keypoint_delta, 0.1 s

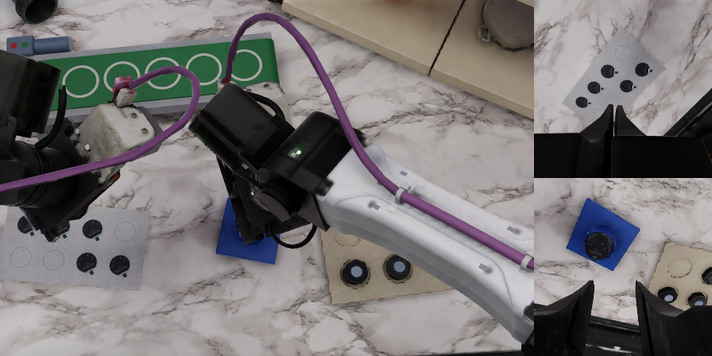R 17 760 237, -12 95 29, 94 1 34, 43. L -195 715 236, 32 91 26, 59 3 -81, 0. Camera 853, 1 94 35, 100 -1 0

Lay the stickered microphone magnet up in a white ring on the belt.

R480503505503500507513497504 L499506501507499493508501493
